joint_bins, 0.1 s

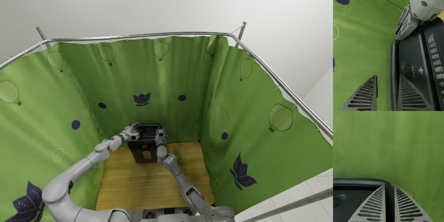R joints -48 9 -32 -105 23 -51 -49, 718 35 421, 95 0 -30, 0 -100 -1, 18. L joints -68 72 150 -113 -23 6 -10, 691 206 484, 76 -43 -48, -53 0 -85, 51. Camera -51 27 1428, 69 -4 -72, -6 -100 -1

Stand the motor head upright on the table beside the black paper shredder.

124 122 122 129 122 143 131 0 125 126 131 129 127 127 130 110
